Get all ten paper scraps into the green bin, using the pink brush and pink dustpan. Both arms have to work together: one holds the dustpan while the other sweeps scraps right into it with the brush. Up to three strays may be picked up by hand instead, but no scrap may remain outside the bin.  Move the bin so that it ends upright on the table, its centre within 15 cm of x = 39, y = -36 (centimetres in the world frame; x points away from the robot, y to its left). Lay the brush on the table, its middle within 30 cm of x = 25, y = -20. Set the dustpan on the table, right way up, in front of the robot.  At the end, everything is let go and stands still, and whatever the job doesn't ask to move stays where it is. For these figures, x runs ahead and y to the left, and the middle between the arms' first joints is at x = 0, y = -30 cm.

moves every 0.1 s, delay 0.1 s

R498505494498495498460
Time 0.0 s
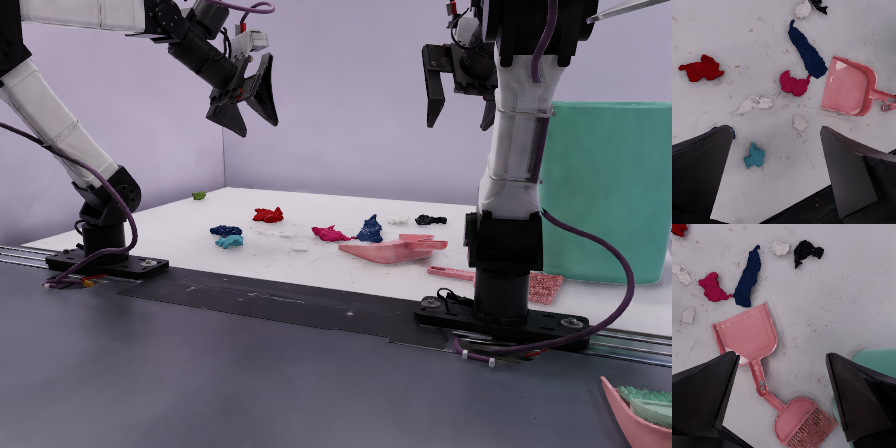C513 R552511495482561577598507518085 L468514520565558549572474435085

R496510489495491496460
R487520481491484492472
R479528475488478489500
R471535468485470487500
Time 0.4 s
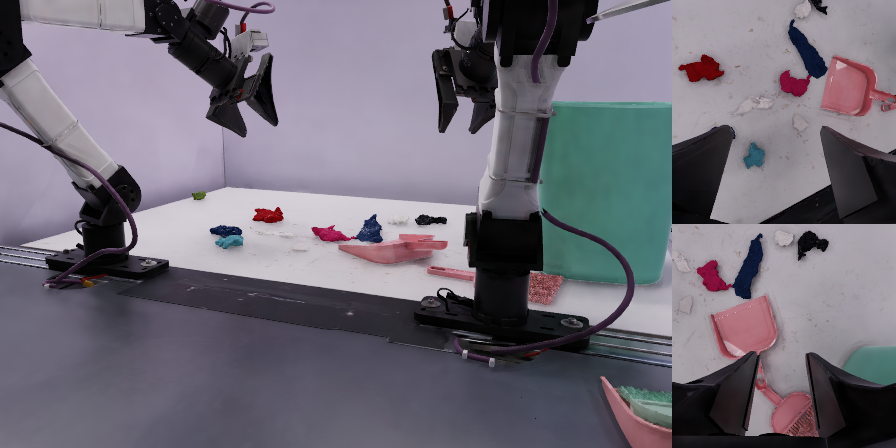C513 R551514492480565573597504523045 L468514520565558549572474435085

R465539461483463485500
R475541456482460485500
R485541452481460485500
R497542450482460485500
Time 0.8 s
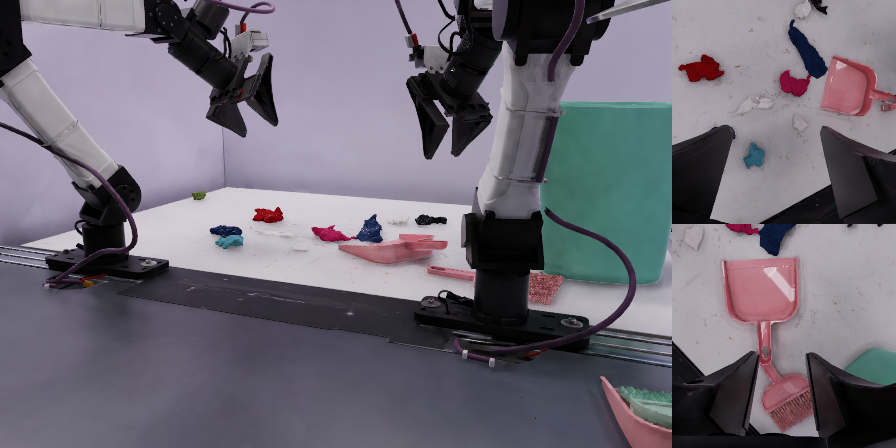C513 R544524482470578555585497552045 L468514520565558549572474435085

R502541448483460485500
R507546451485461487500
R512549455487464488500
R515549468491475493500
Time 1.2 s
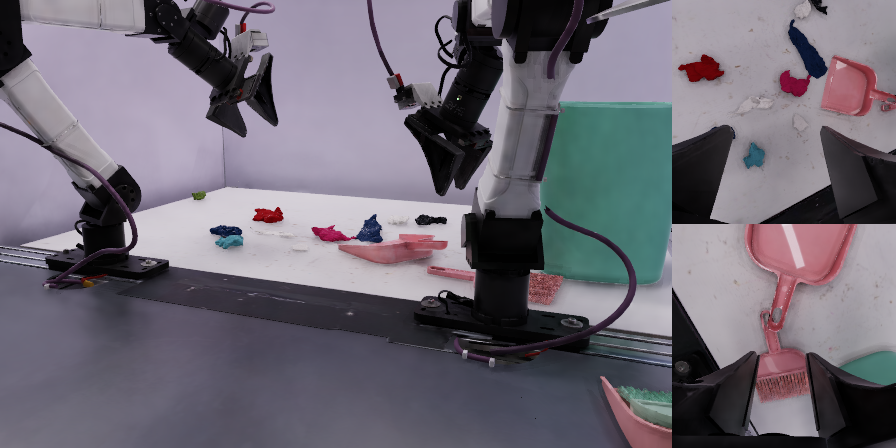C513 R545537469468590531563496578045 L468514520565558549572474435085

R517546479495485496500
R511536488497492499500
R504528494498494500500
R499515499500495501500
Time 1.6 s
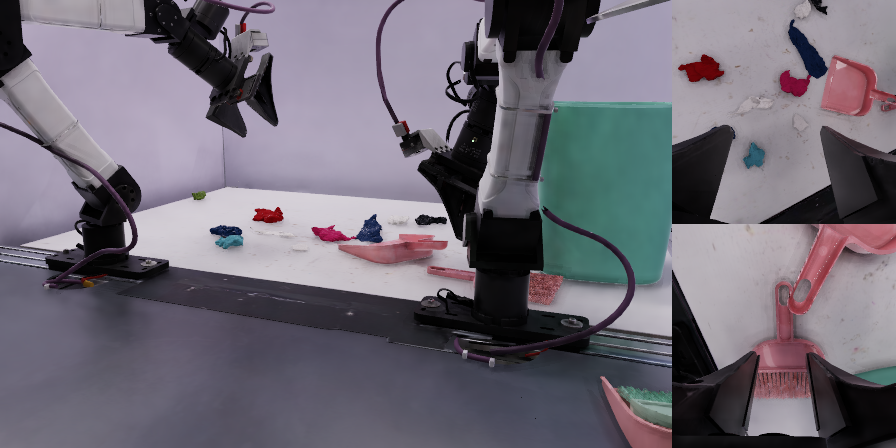C513 R550551461469593518552501585045 L468514520565558549572474435085

R498507501500496501500
R498502500501497501500
R497501499
R497501498
